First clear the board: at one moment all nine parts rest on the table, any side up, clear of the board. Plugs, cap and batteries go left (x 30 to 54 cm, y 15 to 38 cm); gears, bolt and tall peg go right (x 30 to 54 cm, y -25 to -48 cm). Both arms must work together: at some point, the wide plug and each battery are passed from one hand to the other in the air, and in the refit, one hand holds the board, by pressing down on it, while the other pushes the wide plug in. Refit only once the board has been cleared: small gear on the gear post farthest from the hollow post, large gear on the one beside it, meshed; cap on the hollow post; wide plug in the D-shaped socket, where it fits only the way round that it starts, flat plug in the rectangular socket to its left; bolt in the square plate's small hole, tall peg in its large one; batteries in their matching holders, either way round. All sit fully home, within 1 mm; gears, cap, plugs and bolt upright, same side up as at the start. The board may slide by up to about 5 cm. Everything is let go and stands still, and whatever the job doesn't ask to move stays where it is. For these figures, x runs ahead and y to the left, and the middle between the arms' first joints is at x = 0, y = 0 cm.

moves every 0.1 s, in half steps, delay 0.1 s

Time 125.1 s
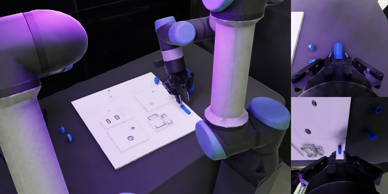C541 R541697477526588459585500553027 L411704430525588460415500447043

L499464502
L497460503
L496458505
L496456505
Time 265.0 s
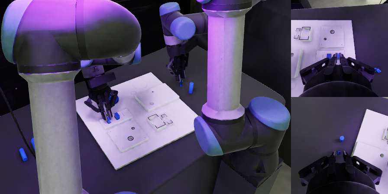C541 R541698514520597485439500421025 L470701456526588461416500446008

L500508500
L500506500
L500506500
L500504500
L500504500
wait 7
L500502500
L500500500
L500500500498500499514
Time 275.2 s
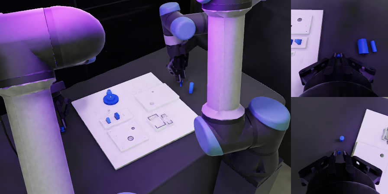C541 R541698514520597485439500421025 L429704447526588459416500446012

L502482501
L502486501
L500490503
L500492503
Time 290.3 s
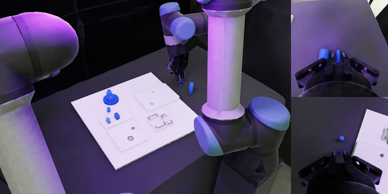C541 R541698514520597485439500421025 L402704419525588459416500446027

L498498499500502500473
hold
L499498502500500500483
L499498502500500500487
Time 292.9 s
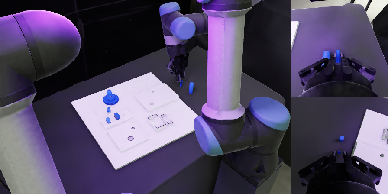C541 R541698514520597485439500421025 L402695418526587459415500447013

L500468500
L500476500
L500484500
L500490500
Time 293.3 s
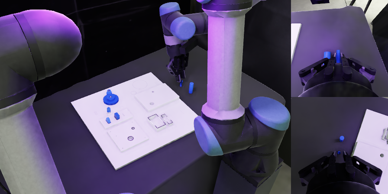C541 R541698514520597485439500421025 L402692418526587459415500447013

L500494500
L499496502
hold
hold
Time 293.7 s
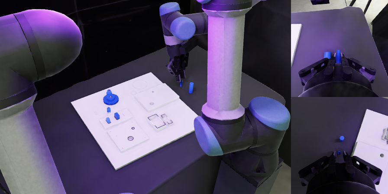C541 R541698514520597485439500421025 L402691419525588459415500447013

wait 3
L513502513
L549502548502500501490
L606504598503500503490
L679506650506498505490
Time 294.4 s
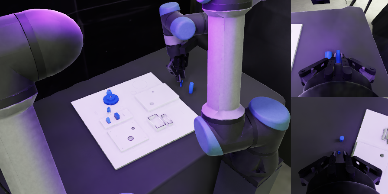C541 R541698514520597485439500421025 L405691422525588459415500447013

L662506631505498504490
L724506656505498504490
L676506614
L743506630
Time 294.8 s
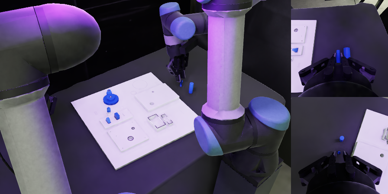C541 R541698514520597485439500421025 L427691440523589462416499446013

L694504595
L766502605
L710502575
L777500576
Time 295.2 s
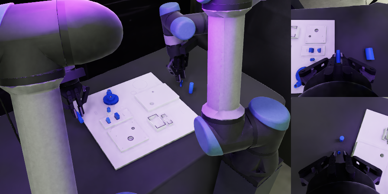C541 R541698514520597485439500421025 L453691453523590462416499446013

L717500552
L773498543498500496490
L710498525
L753496514
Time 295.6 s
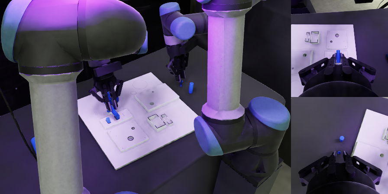C541 R541698514520597485439500421025 L483691461524589462416500446013

L770494497495500496490
L717496492
L706496480494500498490
L658496478494500498490
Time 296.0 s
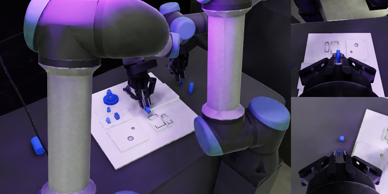C541 R541698514520597485439500421025 L511690461525589461416500446013

L609498481
L570500485
L537502489
L519502492
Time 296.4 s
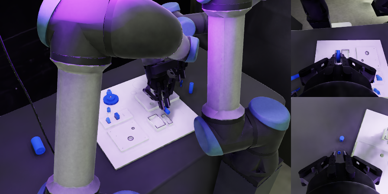C541 R541698514520597485439500421025 L524690460525588460416500446013

L508502494
L504502495
L501502496
hold
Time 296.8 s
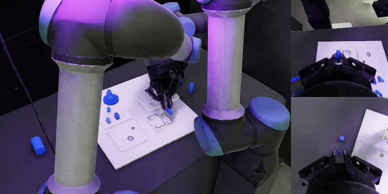C541 R541698514520597485439500421025 L525690459525588459416500446013

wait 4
L500506500
L500512497500502500490
L500518497
L500522497
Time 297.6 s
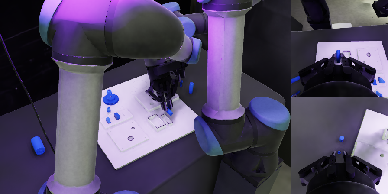C541 R541698514520597485439500421025 L525690459526588459416500446013

L498526499
L500528500
L500524500
L498524499
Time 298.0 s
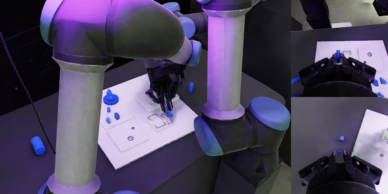C541 R541698514520597485439500421025 L525693459526588459415500447013

L498524499
L498522499
L498522499
L498522499
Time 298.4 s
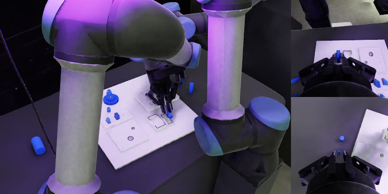C541 R541698514520597485439500421025 L525694459526588460415500447013

L498520499
L498520499
L498518499
L498518499
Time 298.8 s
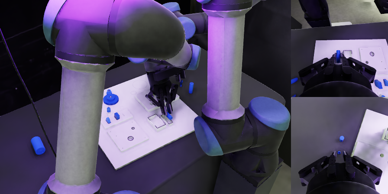C541 R541698514520597485439500421025 L525696459526588460415500447013

L498518499
L498516499
L498516499
L498514499
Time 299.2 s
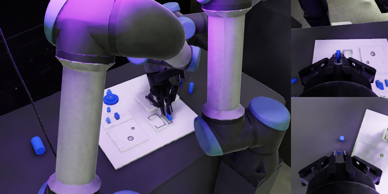C541 R541698514520597485439500421025 L525697459526588460415500447013

L498516499
L498516499
L498514499
L498514499
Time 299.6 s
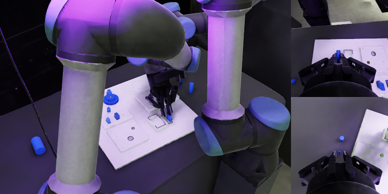C541 R541698514520597485439500421025 L525698459526588460415500447013

L498514499
L498512499
L498514499
L498514499
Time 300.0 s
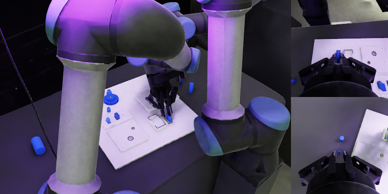C541 R541698514520597485439500421025 L525699459526588460415500447013

L500512497
L500512497
L500510497
L498508499
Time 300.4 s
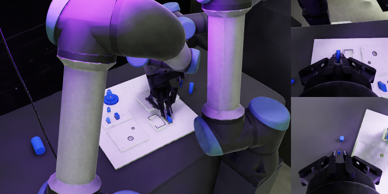C541 R541698514520597485439500421025 L525699459526588459415500447013

L498508499
L498506499
L498506499
hold
hold
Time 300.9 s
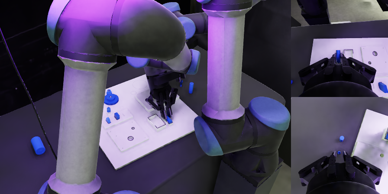C541 R541698514520597485439500421025 L525700459525588459415500447013

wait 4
L500502500
L500504500
L500506500
L500508500
L500506500
L500508500
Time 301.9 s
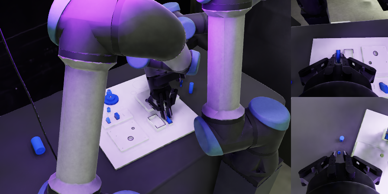C541 R541698514520597485439500421025 L525701459525588459415500447013

L500508500
L500506500
L500504500
hold
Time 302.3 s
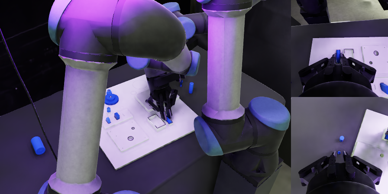C541 R541698514520597485439500421025 L525702459525588459415500447013

hold
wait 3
L500500500500500500514
L500500500500500500506
L500500500500500500506
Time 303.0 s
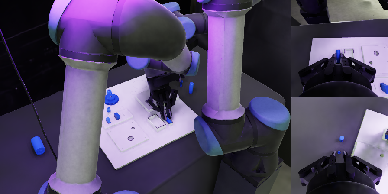C541 R541698514520597485439500421025 L525702459525588459415500447013

L500500500500500500506
hold
hold
hold
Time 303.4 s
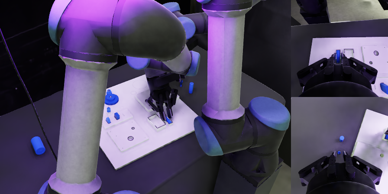C541 R541698514520597485439500421025 L525702459525588459415500447019

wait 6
L500490500
L500482500
L500472500500500500524
L502464501501500498524
L502458501501500498524
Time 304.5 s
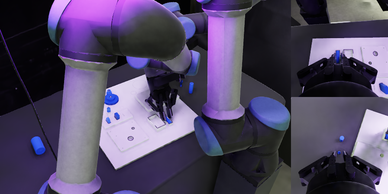C541 R541698514520597485439500421025 L524701458525587458415499447019

L502454504501500498524
L502452504501500498514
L502450504
L502460504
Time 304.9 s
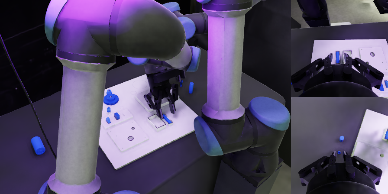C541 R541698514520597485439500421025 L524696458525587458415499447043

L503470505
L502478507
L502484507
L502486507
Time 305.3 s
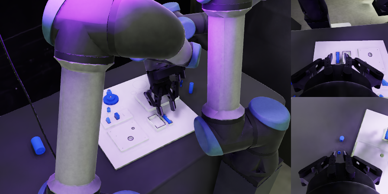C541 R541698514520597485439500421025 L524694458525587458415499447043

L501488506
L502490504
L500492503
L500496503
